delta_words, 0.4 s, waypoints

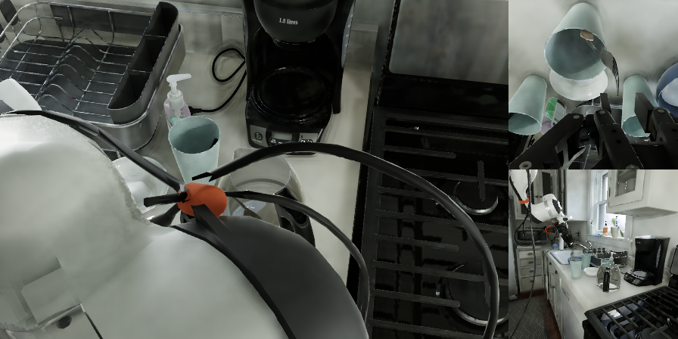R -312 684 542, 8 90 43, -100 5 7, 31. Camera 906, -1 77 64, 100 2 0

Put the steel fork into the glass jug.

R right 2 down 54 away 8 ccw 5 close 1
